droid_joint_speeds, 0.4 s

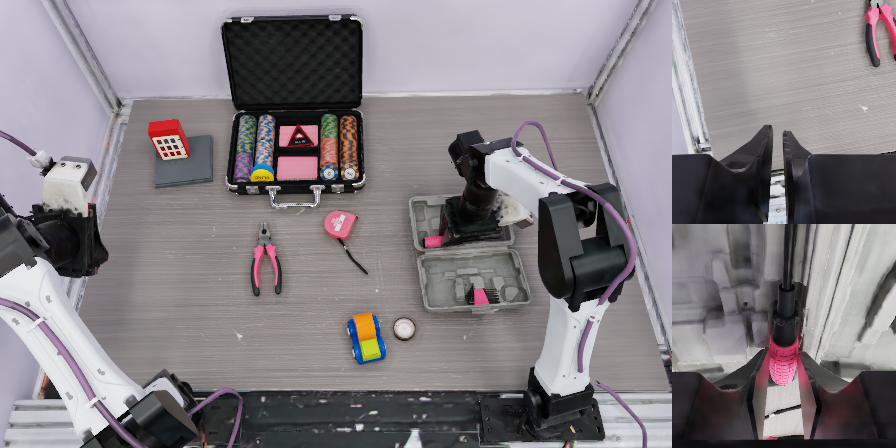R joints 14 114 80 -58 0 98, 341 -179 39, -3 0 -100, -99 -11 3, 21. L joints 40 63 79 -77 30 41, 201 391 274, 65 -11 -75, -15 -99 0, 10. Camera -156 19 971, 49 2 -87, 0 -100 -2

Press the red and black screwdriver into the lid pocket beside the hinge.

[0.00, 0.00, 0.00, 0.00, 0.00, 0.00, 0.89, 0.00, 0.00, 0.00, 0.00, 0.00, 0.00, 0.90]
